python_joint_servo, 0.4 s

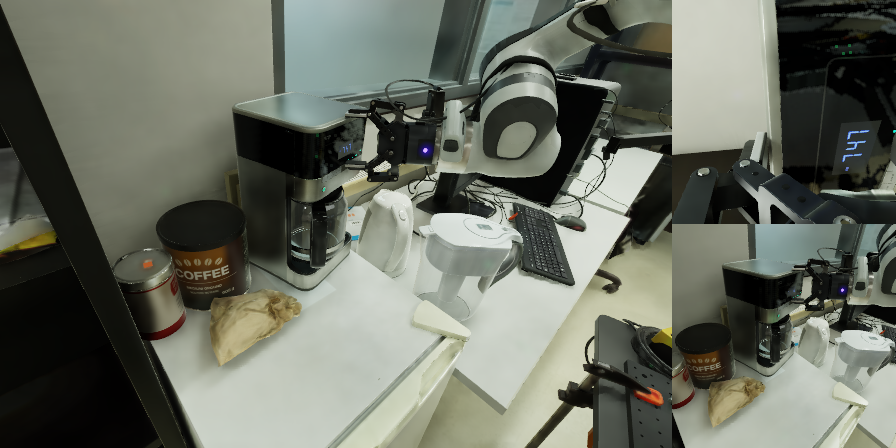R joints 10 17 -15 -119 143 132 123, 753 23 320, 92 37 -10, -11 0 -99, 88. Camera 430 520 523, 46 -70 -55, -80 -59 8
arm.servo_j([0.172, 0.303, -0.263, -2.074, 2.493, 2.298, 2.147])
arm.gripper.move(0.088)

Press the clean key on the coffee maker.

arm.servo_j([0.165, 0.367, -0.262, -2.041, 2.515, 2.243, 2.116])
